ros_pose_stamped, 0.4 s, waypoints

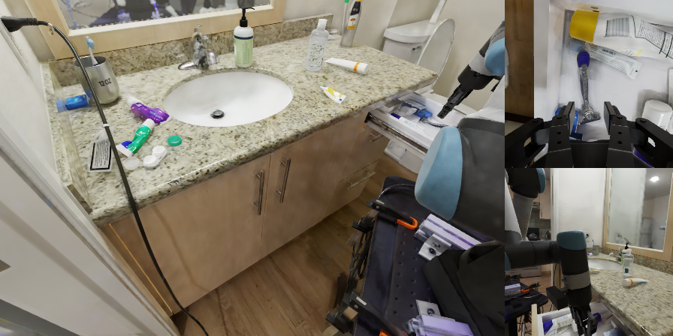R 583 -248 -52, 16 1 -99, -66 74 -10, 35. Camera -130 425 377, 70 -3 -71, -1 -100 3
pose: {position: {x: 0.5829, y: -0.2481, z: -0.0518}, orientation: {x: -0.359, y: 0.930, z: -0.024, w: 0.074}}
gripper: {position: 0.0349}

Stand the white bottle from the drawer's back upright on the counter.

pose: {position: {x: 0.5845, y: -0.1284, z: -0.0022}, orientation: {x: -0.321, y: 0.941, z: -0.035, w: -0.100}}
gripper: {position: 0.0540}
